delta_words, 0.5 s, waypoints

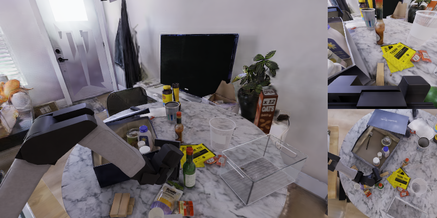R -1 537 475, 24 52 82, 96 -1 -28, 38. Camera 554, -3 45 89, 100 6 0

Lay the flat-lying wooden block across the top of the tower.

R left 3 down 2 tipleft 1
